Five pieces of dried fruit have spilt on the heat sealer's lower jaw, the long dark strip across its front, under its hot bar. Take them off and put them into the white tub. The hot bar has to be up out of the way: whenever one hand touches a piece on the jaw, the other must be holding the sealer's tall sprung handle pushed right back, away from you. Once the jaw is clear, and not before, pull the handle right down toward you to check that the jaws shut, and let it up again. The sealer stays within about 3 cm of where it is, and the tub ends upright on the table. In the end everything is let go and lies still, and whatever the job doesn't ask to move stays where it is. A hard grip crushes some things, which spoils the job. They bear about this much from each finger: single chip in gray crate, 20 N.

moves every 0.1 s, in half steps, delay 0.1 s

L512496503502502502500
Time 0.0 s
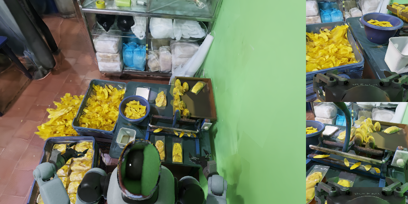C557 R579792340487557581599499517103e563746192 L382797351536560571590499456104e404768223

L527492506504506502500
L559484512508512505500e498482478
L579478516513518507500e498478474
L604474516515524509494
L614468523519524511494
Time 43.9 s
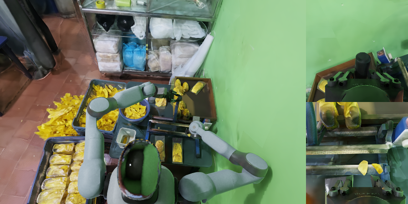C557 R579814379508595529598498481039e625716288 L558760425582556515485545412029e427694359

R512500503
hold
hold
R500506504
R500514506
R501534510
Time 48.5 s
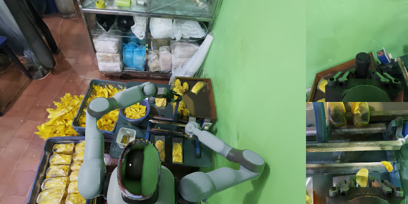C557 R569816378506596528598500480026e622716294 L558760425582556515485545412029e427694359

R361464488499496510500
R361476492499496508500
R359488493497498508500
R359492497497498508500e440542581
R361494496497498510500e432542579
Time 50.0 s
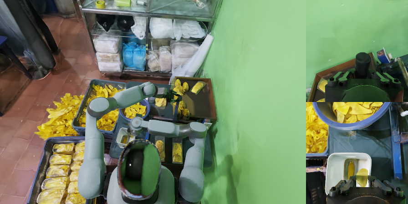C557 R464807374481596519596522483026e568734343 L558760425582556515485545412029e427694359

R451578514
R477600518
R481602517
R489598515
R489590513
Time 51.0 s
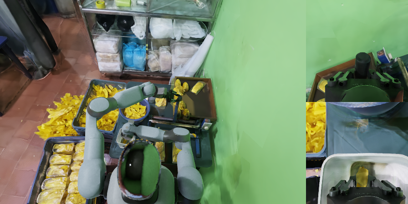C557 R450840381481596518596523482026e549748340 L558760425582556515485545412029e427694359

R498502500500500500511
R498500498500500500508
hold
hold
hold
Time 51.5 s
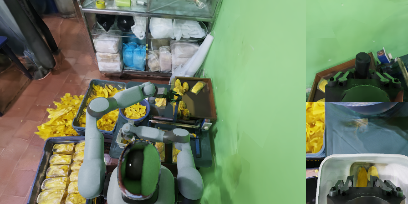C557 R450841381481596518596523482036e549749339 L558760425582556515485545412029e427694359

hold
hold
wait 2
R502488498
R504476496
R509446491
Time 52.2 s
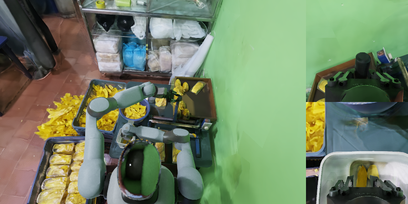C557 R450841380481596518596522482036e548749339 L558760425582556515485545412029e427694359

R515422489
R517400485
R519388481
R523394482
R525404486
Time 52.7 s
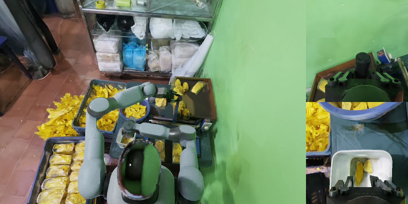C557 R455822376482597518596521481036e556743342 L558760425582556515485545412029e427694359

R558442492502496500500
R584470498504494496500
R618494497505494492500e599462480
R626498496505492492500e608458470
R638504498503490492500
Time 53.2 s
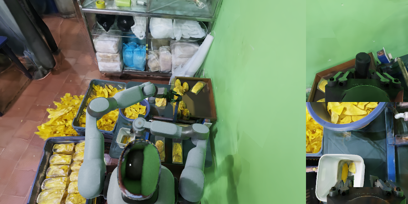C557 R472809374483597520597520485036e573735341 L558760425582556515485545412029e427694359

R634502498504490494500
R634502498505492492500
R632502496505492492500
R634502496505492492500
R636504498505494492500
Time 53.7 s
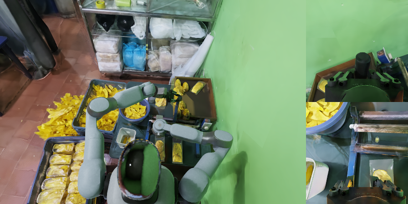C557 R510810374489597523599512494036e601726324 L558760425582556515485545412029e427694359

R634504498503492492500
R636504498503492492500
R636502500505494492500
R636504496503494492500
R636504498503494492500
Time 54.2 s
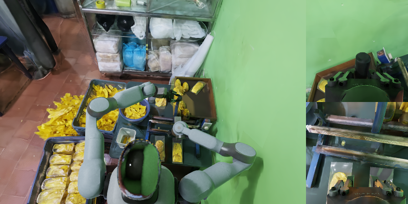C557 R545811374494596527600505502036e619717302 L558760425582556515485545412029e427694359

R639506502503494490500
R639510506503494490500
R639512508503494492500
R629512510503496492500
R617510513503498492500
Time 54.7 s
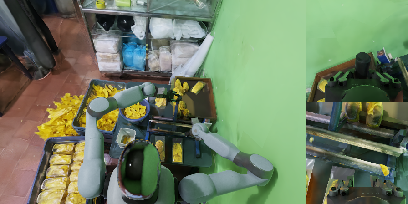C557 R578813376499595530599498510036e626708284 L558760425582556515485545412029e427694359

R581506510
R557504506500500496500
R526502504
R510500501
hold
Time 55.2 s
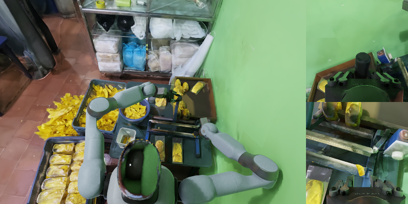C557 R593814378502595531599494511036e627702281 L558760425582556515485545412029e427694359

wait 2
R500508502
R500516504
R503534508
R503550510
R505556508
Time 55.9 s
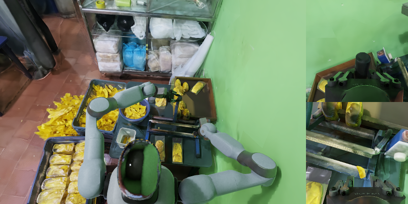C557 R592818379502595532599494512036e626702284 L558760425582556515485545412029e427694359

R505556510e487498545
R505542508e489492539
R506524506
R507520508
R503526508
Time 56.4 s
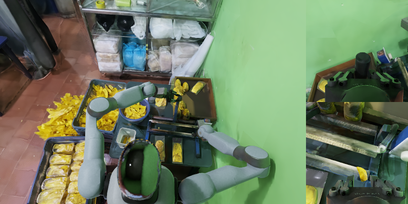C557 R593829381502595532599494512036e624702293 L558760425582556515485545412029e427694359

R502524504
R504518504e492492523
R504510502500502502495e493490517
R506508494498502500495
R505508490496500500490
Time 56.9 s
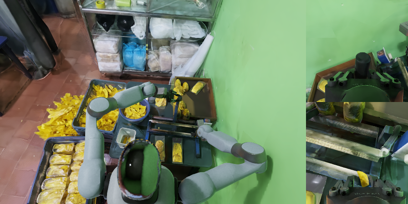C557 R592832384501594533599495511035e622702297 L558760425582556515485545412029e427694359

R507508489496500498490
R509508491498500498490
R507508491498502498490
R505506492498502498490
R505506492498500498490
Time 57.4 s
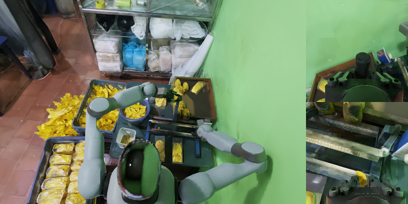C557 R592832384501595532599495511021e622702297 L558760425582556515485545412029e427694359

R503506492498500500491
R503506492498500500492
R504506494498500500495
R504506494498500500495
R503494490498500500505
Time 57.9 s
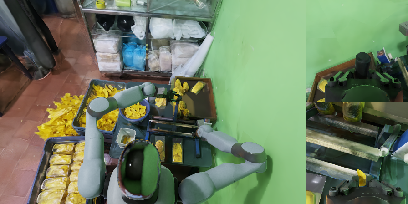C557 R592832384501595532599495511016e623702297 L558760425582556515485545412029e427694359

R503484488
R498454478
R492426477
R489444491
R488474507
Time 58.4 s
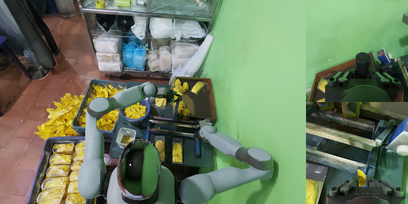C557 R594825377502596529599495511016e625700289 L558760425582556515485545412029e427694359

R493490511
R495490510
R495490510
R497492510
R500496506
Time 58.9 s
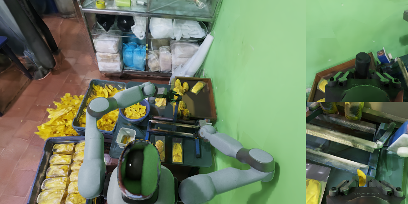C557 R593823377501595530599495511016e625699288 L558760425582556515485545412029e427694359

R500498504
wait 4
R486492497
R473486494500502500500
R441470488498504504500
R416458482496504506500
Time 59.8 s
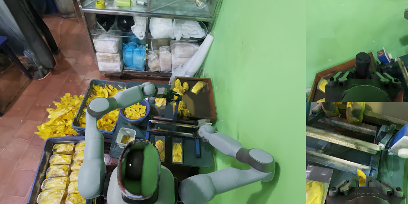C557 R590820377502595531599495509016e625698289 L558760425582556515485545412029e427694359

R386450483494502506500
R372454482495502508500e484478549
R361464488495504508500
R365478488492506507500
R361488492495504508500
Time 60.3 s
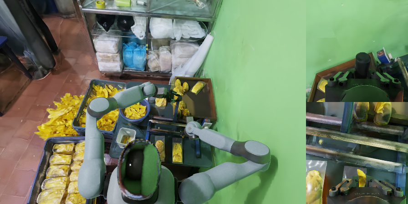C557 R561810374497596526600502502016e621695299 L558760425582556515485545412029e427694359

R363494494495504508500e454520586
R363498492493506509500e450532584
R361498494493506509500
R365498496493506509500
R365496498495506508500e433552573
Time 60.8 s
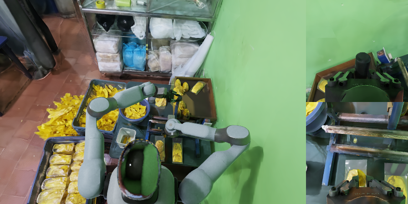C557 R525808373491597521599510496016e607699322 L558760425582556515485545412029e427694359

R368496500495508508500e431572565
R361500494493508511500
R363498498493506509500
R366496500492506507500e409576549
R368496502495508508500e409594537
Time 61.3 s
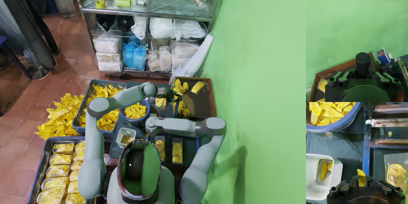C557 R494807373486597517598516489016e589709338 L558760425582556515485545412029e427694359

R363500496493510511500
R374508500493508509500
R384516503493508509500e405570513
R422550508496506504500e429584495
R446576506
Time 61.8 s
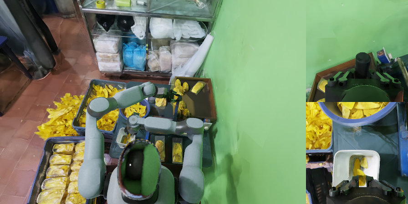C557 R459808374479597514596523482016e563728346 L558760425582556515485545412029e427694359

R471594508
R479600510
R489598509e468566474
R489590509e468566472
R488572503
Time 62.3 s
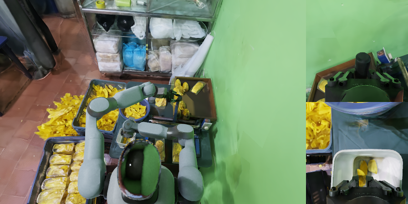C557 R451830377479597514595524481016e553742343 L558760425582556515485545412029e427694359

R490558505
R496542502
R498530498
R500512498498500498514
R502504496498500498511
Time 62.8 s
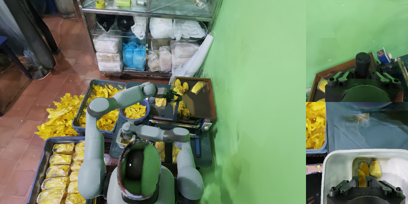C557 R449840378479597514595524480017e548748340 L558760425582556515485545412029e427694359

R502502496500500500508e502510494
Re502510494
R500502494
hold
hold
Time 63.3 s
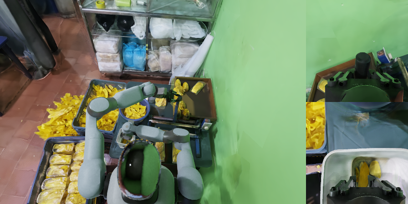C557 R449840378479597514595524480026e548749339 L558760425582556515485545412029e427694359

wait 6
R502488498
R506476498
R510446495
R514422493
R513398489
R517388485
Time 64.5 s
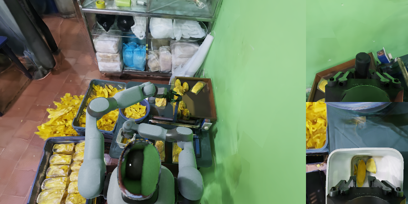C557 R452829376480597513595522480026e554745341 L558760425582556515485545412029e427694359

R531394488
R543404489
R577440490502496496500
R604466492502496494500
R626484492502496494507
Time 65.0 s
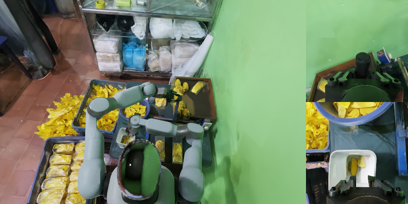C557 R466808373481597513596521481026e568736341 L558760425582556515485545412029e427694359

R628486494502496494507
R628488492502496494508
R630488492504496494505
R630488494504496494506
R628488494502496494505
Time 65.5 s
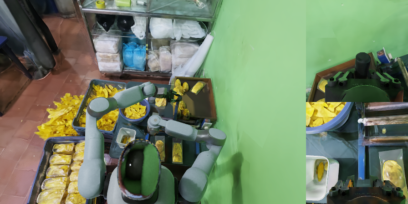C557 R501806372487598514598515485035e594730329 L558760425582556515485545412029e427694359

R630488494502498494506
R630488494502498494500
R630488496501496492506e570454420
R630488498503498492505e562454417
R632492496503498492506
